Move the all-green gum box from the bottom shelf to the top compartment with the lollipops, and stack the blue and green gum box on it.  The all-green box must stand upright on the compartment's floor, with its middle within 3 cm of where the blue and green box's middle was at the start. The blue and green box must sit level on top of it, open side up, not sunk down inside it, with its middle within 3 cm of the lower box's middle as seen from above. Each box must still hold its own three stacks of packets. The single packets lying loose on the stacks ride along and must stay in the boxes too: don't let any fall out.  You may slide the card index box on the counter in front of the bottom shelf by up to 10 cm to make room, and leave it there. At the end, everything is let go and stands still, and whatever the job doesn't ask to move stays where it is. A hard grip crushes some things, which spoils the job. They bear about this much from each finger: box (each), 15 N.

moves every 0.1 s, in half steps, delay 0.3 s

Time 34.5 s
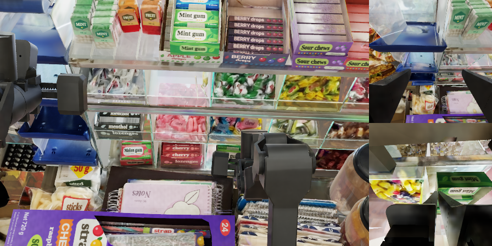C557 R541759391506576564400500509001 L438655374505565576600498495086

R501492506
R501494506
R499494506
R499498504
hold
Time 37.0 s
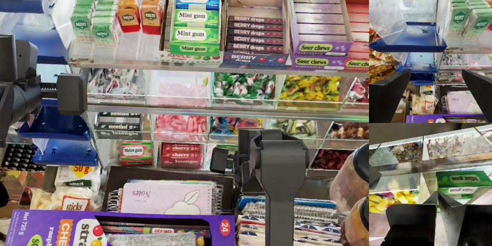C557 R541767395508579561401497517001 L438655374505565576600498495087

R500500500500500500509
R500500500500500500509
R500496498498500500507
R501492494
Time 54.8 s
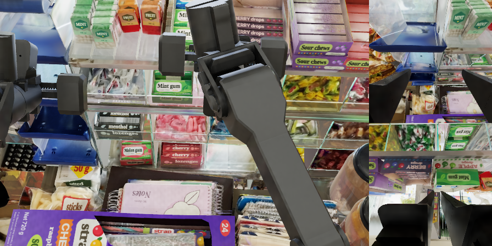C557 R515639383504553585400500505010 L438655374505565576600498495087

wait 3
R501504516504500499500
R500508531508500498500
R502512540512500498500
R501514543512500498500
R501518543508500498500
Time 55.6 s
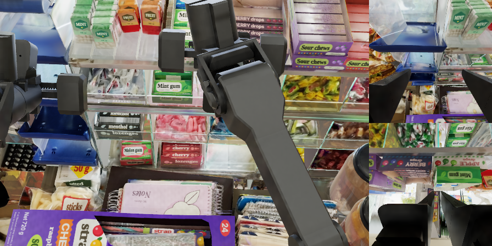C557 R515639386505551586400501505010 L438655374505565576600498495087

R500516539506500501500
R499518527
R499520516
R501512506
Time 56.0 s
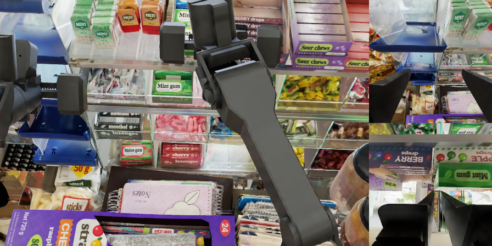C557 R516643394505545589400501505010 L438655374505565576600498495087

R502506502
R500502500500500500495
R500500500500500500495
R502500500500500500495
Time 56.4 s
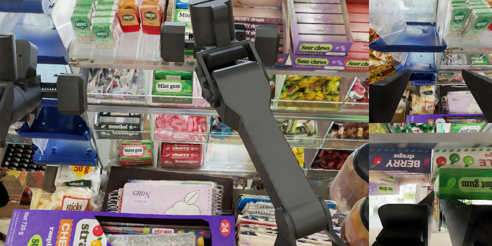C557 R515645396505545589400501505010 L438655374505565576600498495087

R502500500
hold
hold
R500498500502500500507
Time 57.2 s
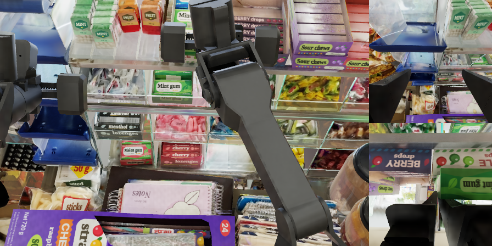C557 R515645396505545589400501505001 L438655374505565576600498495087

R500472482509500502500
R501476475509500504500
R499486484
R499494494
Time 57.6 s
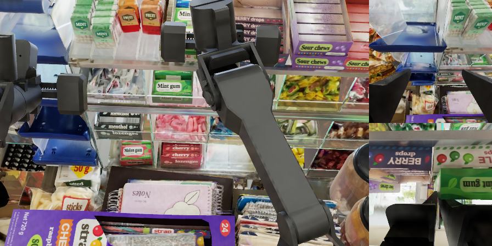C557 R516643395505542590400501505001 L438655374505565576600498495087

hold
hold
hold
hold
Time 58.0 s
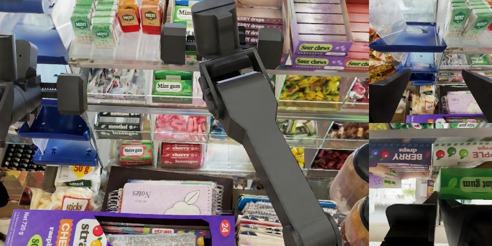C557 R516641392504539592400499505001 L438655374505565576600498495087

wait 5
R501500477500498498500
R503496456502494498500
R503496426502490498500
R503496407502488500500
R501506387502484500500
R503514379502484498500
R498524394500484498500
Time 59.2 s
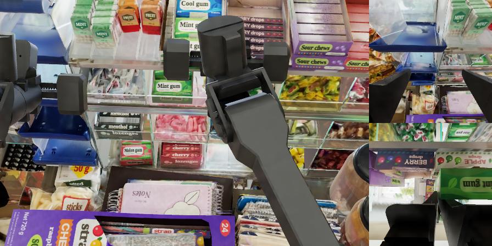C557 R516639379500538592400500499001 L438655374505565576600498495087

R496528413498488500500
R494546434496490499500
R489560445494490499500
R485574468494494499500
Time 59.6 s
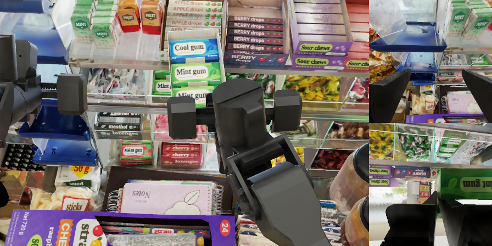C557 R516643358490538592401501489001 L438655374505565576600498495087

R483578485494496499500
R483580516
R481576535498502500500
R480564559500506502500
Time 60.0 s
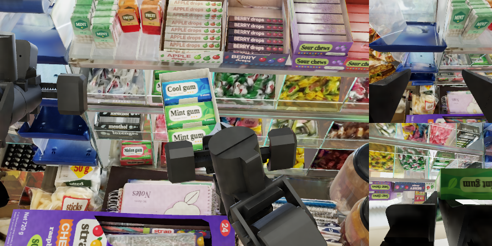C557 R514654350486541590401501484001 L438655374505565576600498495087

R481550574504508501500
R483540595509510502500
R479534613511510504500
R481526616511512504500
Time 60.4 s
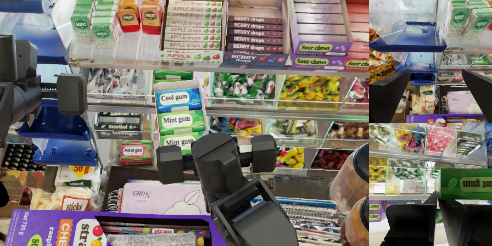C557 R510670360489542590401500488001 L438655374505565576600498495087

R484516612511510504500
R491508596511508504500
R495506583511508504500
R498506568509504502500
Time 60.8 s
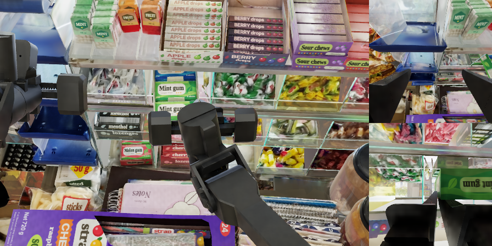C557 R507675380494536593400499494001 L438655374505565576600498495087

R500508557
R502508549500494500500
R496508542498490500500
R495504524498492500500
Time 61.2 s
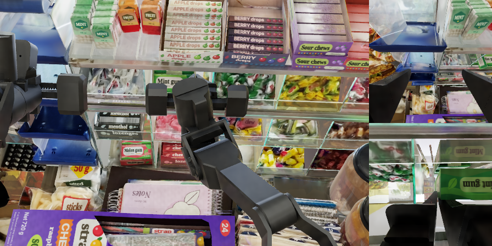C557 R506678397498530596400497499001 L438655374505565576600498495087

R498502509
hold
hold
hold
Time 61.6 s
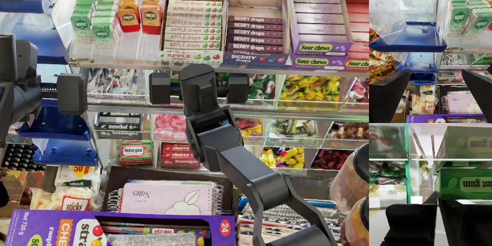C557 R506679402494531595400497494001 L438655374505565576600498495087

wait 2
R496504503498500500500
R496512503494500499500
R496510503490500500500
R498510502488500500500
R496510503488498500500
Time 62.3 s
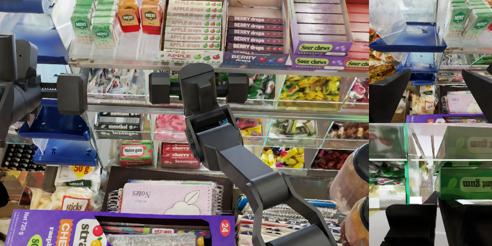C557 R506680403494532594400497494001 L438655374505565576600498495087

R499508504488498500500
R498504502492500500500
hold
R498500500500500500514
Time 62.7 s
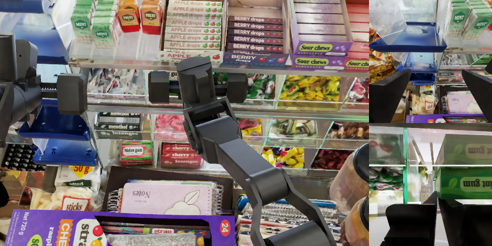C557 R505682404494540591400497494001 L438655374505565576600498495087

R498502500500498500511
R500502500500498500505
hold
hold
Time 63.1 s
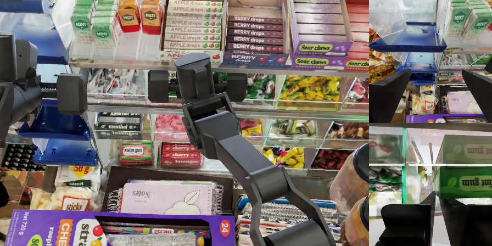C557 R505681404494541591400497494011 L438655374505565576600498495087

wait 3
R499494496506500501500
R500488490513500501500
R501484477510502500500
R502482469
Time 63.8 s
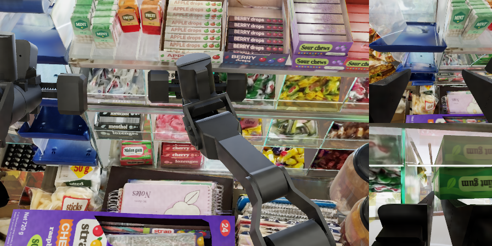C557 R505682404493541591400496494010 L438655374505565576600498495087

R500476453494500499500
R502474440485500499500
R505474434479500496500
R504478432478502494500
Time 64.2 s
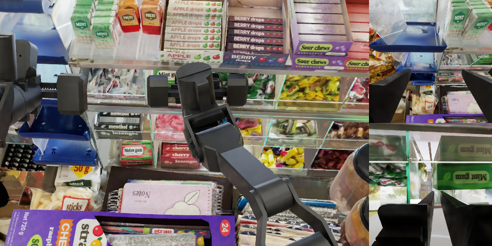C557 R505678397493537592400497494010 L438655374505565576600498495087

R502482442481502496500
R505490454485502495500
R503494477491502496500
R503498493
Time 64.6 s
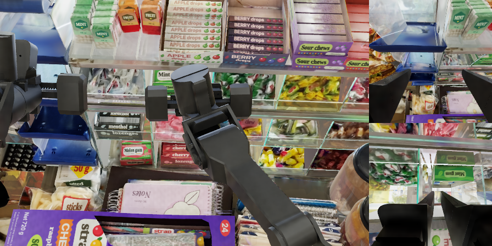C557 R505674386494549587400499494010 L438655374505565576600498495087

hold
hold
hold
hold
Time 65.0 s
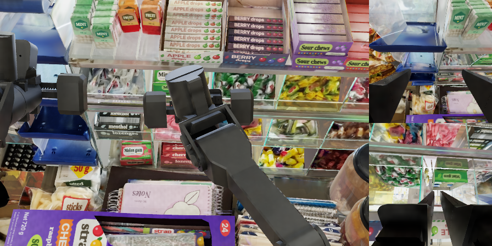C557 R506672381496554584400501495010 L438655374505565576600498495087

hold
hold
hold
hold
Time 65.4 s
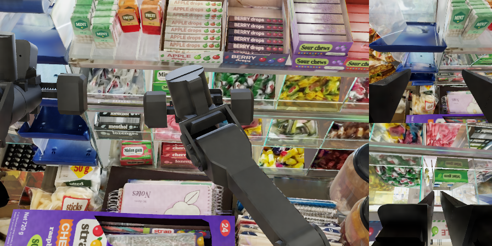C557 R506672381496554584400501495010 L438655374505565576600498495087

hold
hold
hold
hold
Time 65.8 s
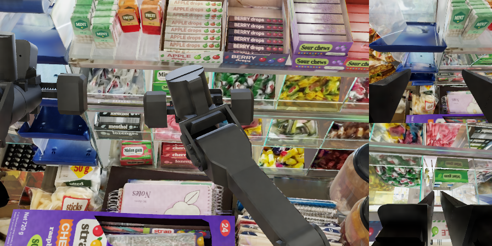C557 R506673381496554584400501495010 L438655374505565576600498495087

hold
hold
hold
hold
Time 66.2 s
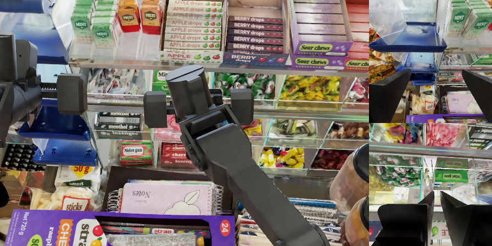C557 R506673381496554584400501495010 L438655374505565576600498495087

done
